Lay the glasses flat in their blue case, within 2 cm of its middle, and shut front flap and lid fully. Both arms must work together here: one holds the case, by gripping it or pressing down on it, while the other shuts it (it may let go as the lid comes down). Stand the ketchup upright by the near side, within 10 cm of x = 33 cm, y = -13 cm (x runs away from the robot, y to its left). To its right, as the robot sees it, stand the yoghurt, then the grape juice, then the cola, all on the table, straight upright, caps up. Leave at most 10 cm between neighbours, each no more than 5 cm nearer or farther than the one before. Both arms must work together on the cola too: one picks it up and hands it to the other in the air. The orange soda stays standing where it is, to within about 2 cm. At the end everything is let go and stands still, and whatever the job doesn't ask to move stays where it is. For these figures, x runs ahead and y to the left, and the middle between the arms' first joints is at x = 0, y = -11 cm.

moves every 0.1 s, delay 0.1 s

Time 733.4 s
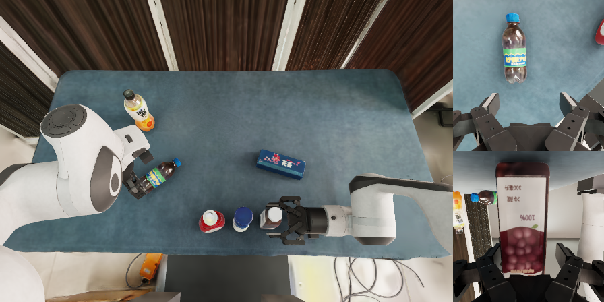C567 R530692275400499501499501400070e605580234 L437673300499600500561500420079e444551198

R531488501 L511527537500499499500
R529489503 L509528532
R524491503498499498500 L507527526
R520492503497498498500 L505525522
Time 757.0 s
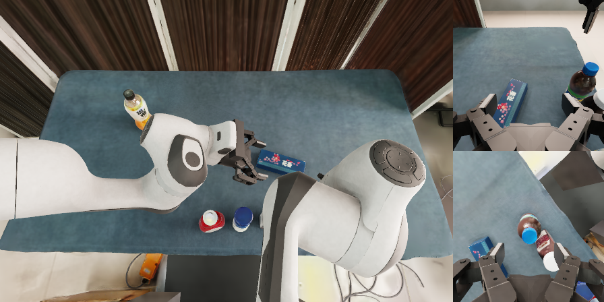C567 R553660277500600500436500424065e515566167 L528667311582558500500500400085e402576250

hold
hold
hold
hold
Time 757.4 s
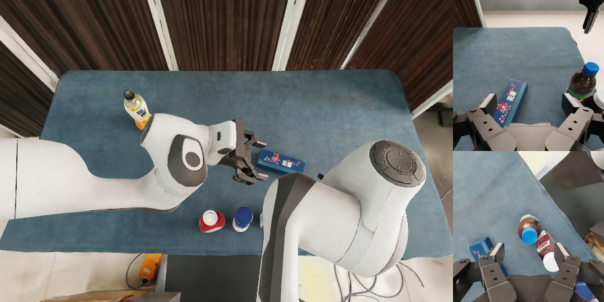C567 R553660277500600500436500424065e515566167 L528667311582558500500500400085e402576250

hold
hold
hold
hold
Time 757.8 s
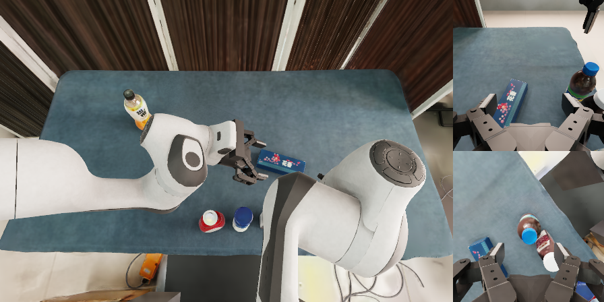C567 R553660277500600500436500424065e515566167 L528667311582558500500500400085e402576250

hold
hold
hold
hold
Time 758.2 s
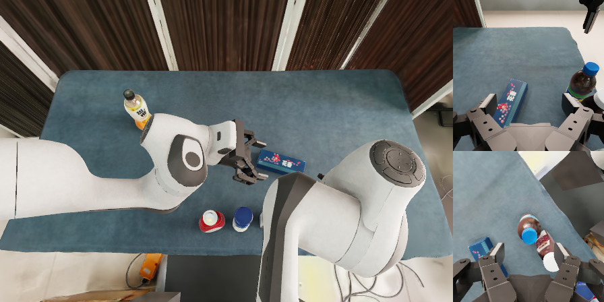C567 R553660277500600500436500424065e515566167 L528667311582558500500500400085e402576250

done
